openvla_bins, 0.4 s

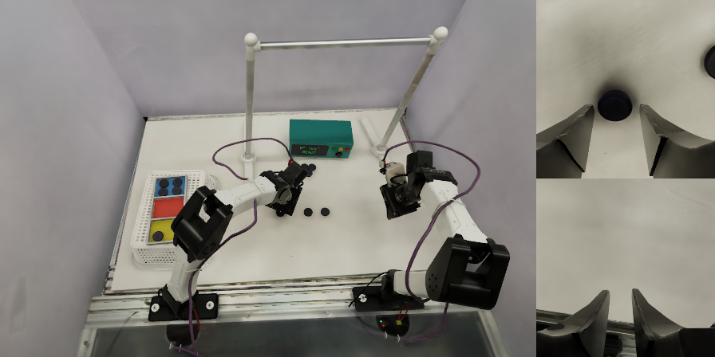R 394 112 890, -6 30 95, 95 -26 14, 22. L 48 105 984, 15 19 97, 92 34 -21, 40. Camera 926, -1 -52 -86

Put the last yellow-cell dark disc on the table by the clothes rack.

128 128 128 128 128 128 61 64 124 76 128 116 106 117
